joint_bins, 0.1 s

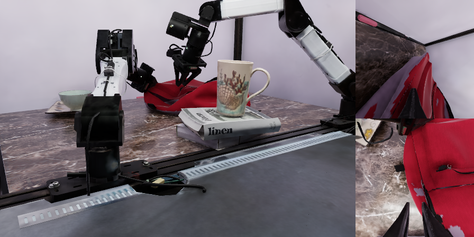R joints 58 134 126 -61 20 44, 358 7 120, 47 9 -88, 13 -99 -3, 25. L joints -27 160 141 -7 37 -52, 584 -10 89, 36 -86 -36, -20 -45 87, 0. Camera -552 563 269, 83 -49 -25, -51 -86 -1

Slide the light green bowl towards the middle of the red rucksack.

128 130 129 128 128 128 72 128 128 128 128 128 128 0
